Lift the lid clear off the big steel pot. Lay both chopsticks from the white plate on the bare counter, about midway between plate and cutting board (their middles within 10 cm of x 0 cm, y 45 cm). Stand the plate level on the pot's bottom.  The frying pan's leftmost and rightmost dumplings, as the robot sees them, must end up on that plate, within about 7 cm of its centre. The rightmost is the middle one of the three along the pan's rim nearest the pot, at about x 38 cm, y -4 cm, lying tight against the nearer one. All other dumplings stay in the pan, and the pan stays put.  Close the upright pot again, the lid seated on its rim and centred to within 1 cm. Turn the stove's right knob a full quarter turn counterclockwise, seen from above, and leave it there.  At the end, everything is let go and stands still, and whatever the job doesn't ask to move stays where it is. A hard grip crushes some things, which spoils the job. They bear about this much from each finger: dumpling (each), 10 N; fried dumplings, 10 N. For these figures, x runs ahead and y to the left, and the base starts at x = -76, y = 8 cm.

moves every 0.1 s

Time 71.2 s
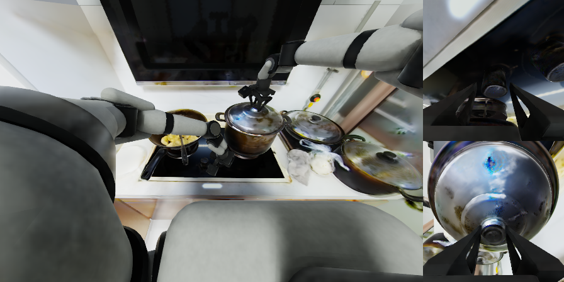C545 R554576380501600501459500591056e579506294 L514634342512598518415500553054e447535302

R498504498499499500532 L498502500500500501460
R497504498499499500512 L500502499500500500460
R497504497 L500502499500500500460
R498504497 L499502499499500500460
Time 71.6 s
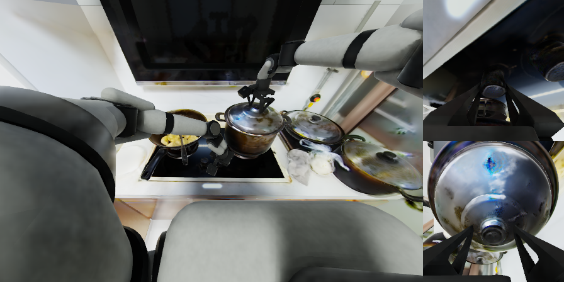C545 R553576380501600501459500591077e579506294 L514634342512598518415500553045e447535302

R499504498 L499502499
R500503499
R501493499
R501483499
R500466499
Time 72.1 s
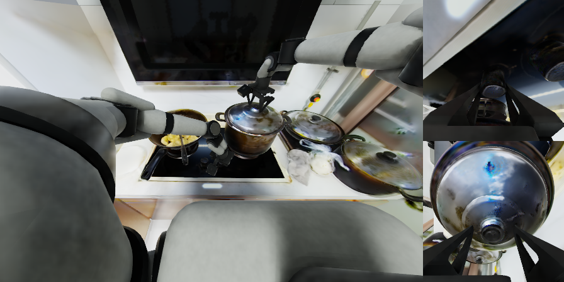C545 R553575380501600501458499591077e579506294 L514634342512598518415500553045e447535302

R501453499
R502462499
R502476498
R502492496e494495498
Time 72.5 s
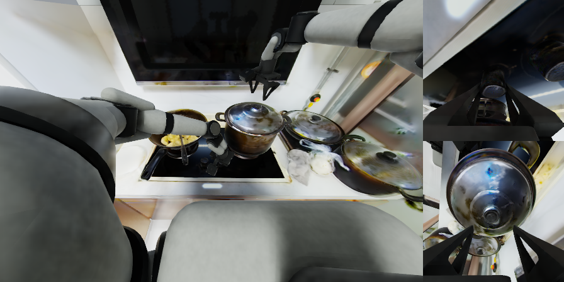C545 R552560380500600502459498591077e578501291 L514634342512598518415500553045e447535302

R502497497e495497498
R501499497
R501501498
R501501498
R501501497
R501500498
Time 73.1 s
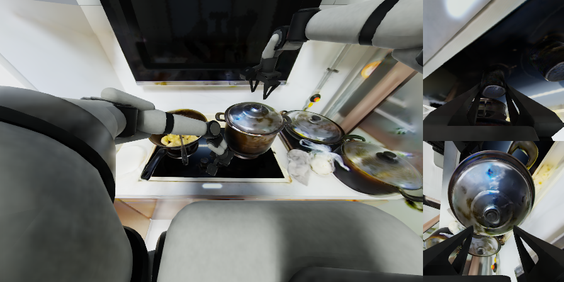C545 R552559380500600502459499591077e577500291 L514634342512598518415500553045e447535302

R501500498
R501501498
hold
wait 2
L500502499500495500490
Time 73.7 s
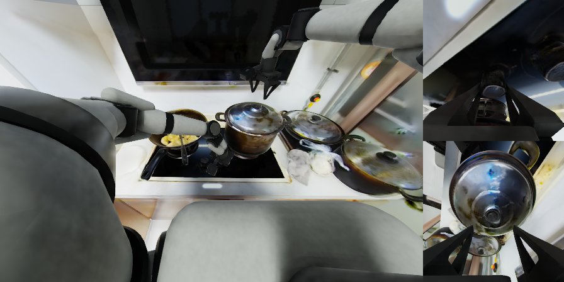C545 R553559380500600501458499591077e577500291 L514634342511598518415500553045e447535302

L500502500500491500490
L499501500500479500490
L499501500500470500490
L499502499500465500490
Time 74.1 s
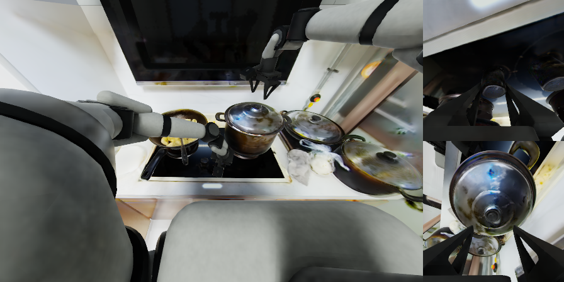C545 R553559380500600501458499591077e577500291 L514634342505598521402500522045e445536301

L498503498500463500490
L499502498500462500490
L499503497499462500490
L500503497499463500490
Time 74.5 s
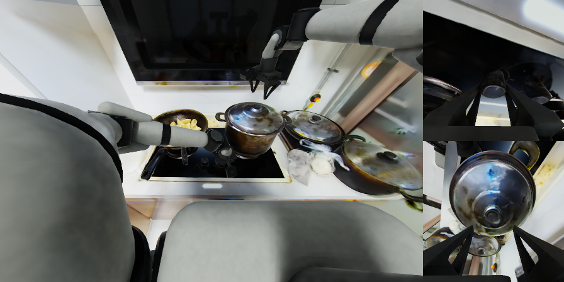C545 R553559380500600501458499591077e577500291 L513634342493598521406500466045e443542300

L500502497499463500490
L501502497499463499490
L502502497500464499490
L502502498500469500490
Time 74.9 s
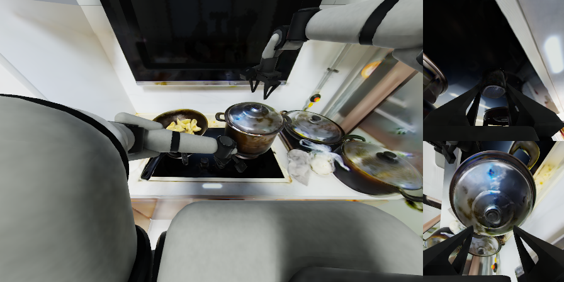C545 R553559380500600501458499591077e577500291 L512634341483598515436500423045e447548301

L503502498499475500490
L503502498499484499490
L503502499499490499490
L503502499500495500490
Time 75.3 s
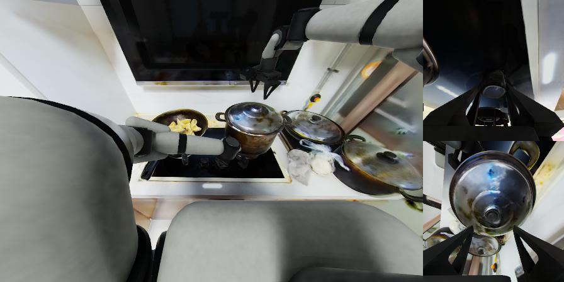C545 R553559380500600501458499591077e577500291 L512634341480598510455500411045e450552302

L503502499
L503502500
L503501500
L503501500
L503501500
L503502500
L503502500
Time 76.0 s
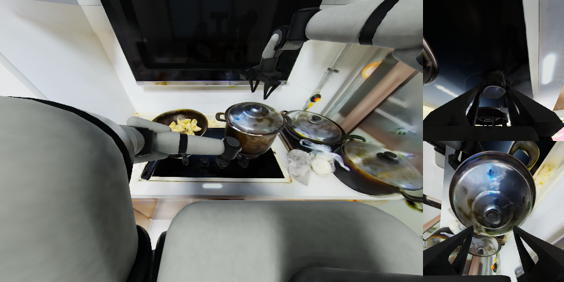C545 R553559380500600501458499591077e577500291 L512634341480597510455500411045e451552302

L503502499500500499526
L503502499500500499526
L503502499499500499524
L501500501500500500506
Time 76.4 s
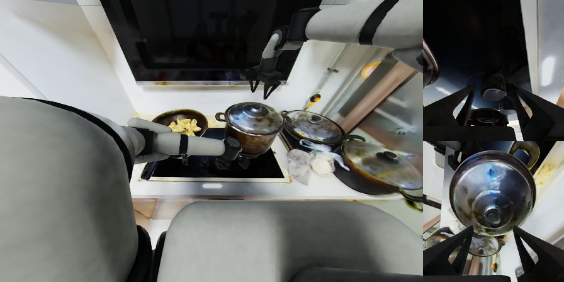C545 R553559380500600501458499591077e577500291 L513635341481598510455500411069e451552302

hold
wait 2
L499494500
L499487499
L498474495
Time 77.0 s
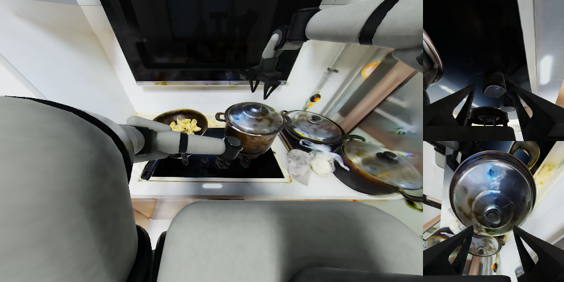C545 R553559380500600501458499591077e577500291 L514633341481598510455501411070e451551302

L495465492
L493464489
L492468485e492468498
L493478488e495474498
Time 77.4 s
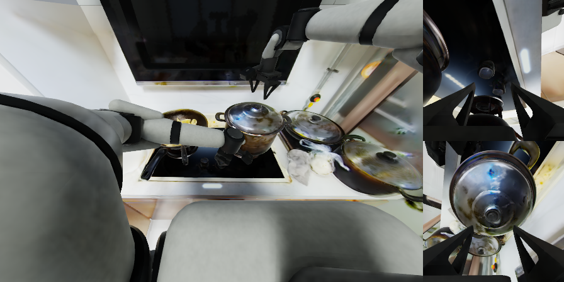C545 R553559380500600501458499591077e577500291 L512618335481598509455500411070e447540302

L495486495
L497494499
L498498499
hold
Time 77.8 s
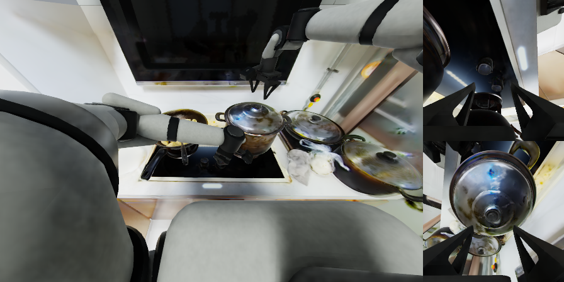C545 R553559380500600501458499591077e577500291 L512616334481598510455500411070e447537302

hold
hold
hold
hold
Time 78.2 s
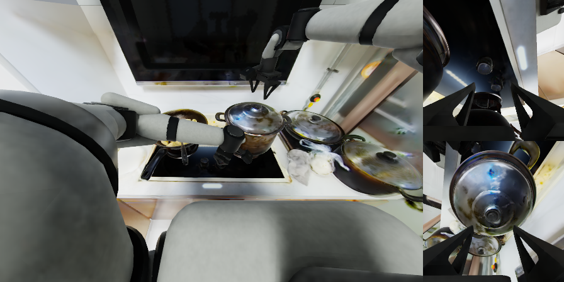C545 R553559380500600501458499591077e577500291 L511616334481598510455500411070e446537301

hold
hold
hold
hold
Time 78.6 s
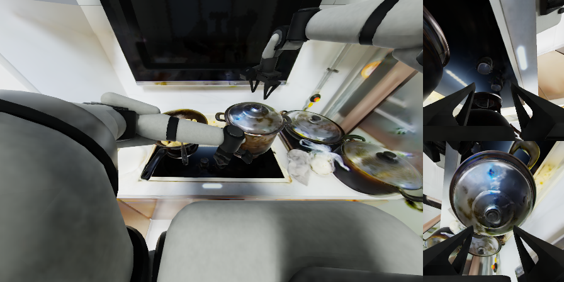C545 R553559380500600501458499591077e577500291 L511616334481598510455500411070e446537301

hold
hold
hold
hold
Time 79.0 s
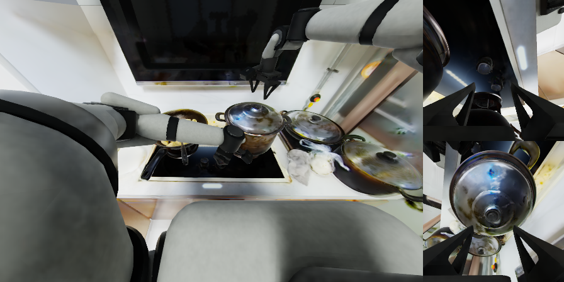C545 R553559380500600501458499591077e577500291 L511616334481598510455500411070e446537301

done
